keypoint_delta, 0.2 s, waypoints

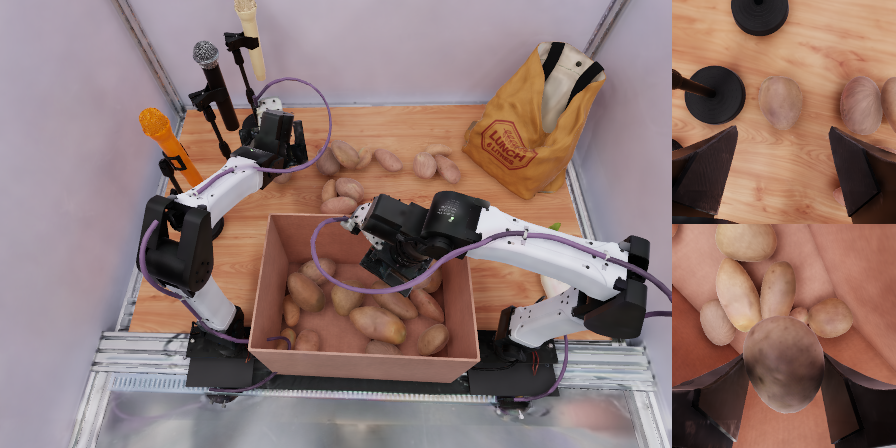R 91 741 295, -25 95 20, 56 -3 83, 65. L -188 802 637, -16 60 78, 98 2 18, 91. Camera 947, -5 88 48, 100 5 0

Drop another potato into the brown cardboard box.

R499498501517497534470501466 L497505501491498504493496497
